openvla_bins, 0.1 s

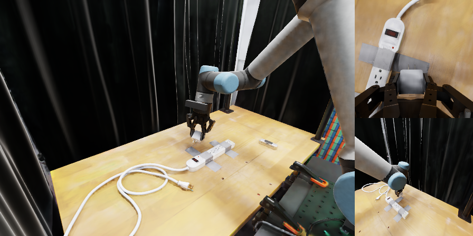R 91 78 819, -14 96 23, -83 -25 49, 39. Camera 515, 1 -90 -44

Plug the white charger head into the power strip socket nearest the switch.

131 127 125 136 134 124 1
